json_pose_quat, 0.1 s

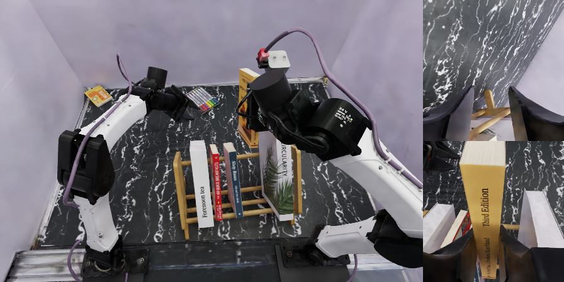R 265 -104 376, 86 16 -48, 14 -99 -8, 19. L 451 57 167, 46 -52 -72, 46 -55 70, 39. Camera -119 4 830, 56 -1 -83, -4 -100 -2
{"right": {"position": [0.265, -0.104, 0.376], "rotation": [0.067, -0.860, -0.041, -0.503], "gripper": 0.019}, "left": {"position": [0.451, 0.057, 0.167], "rotation": [0.351, 0.869, 0.321, 0.136], "gripper": 0.039}}

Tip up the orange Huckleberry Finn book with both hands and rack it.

{"right": {"position": [0.272, -0.108, 0.357], "rotation": [0.023, -0.867, -0.038, -0.496], "gripper": 0.005}, "left": {"gripper": 0.040}}
